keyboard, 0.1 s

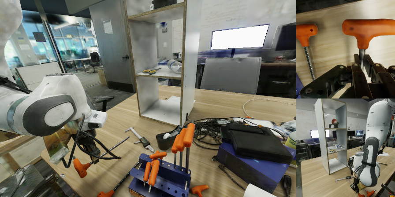R -248 400 327, 0 100 0, -73 0 69, 10. Camera 479, -4 42 91, 100 8 0

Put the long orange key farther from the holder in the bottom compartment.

> d2 w2 x10
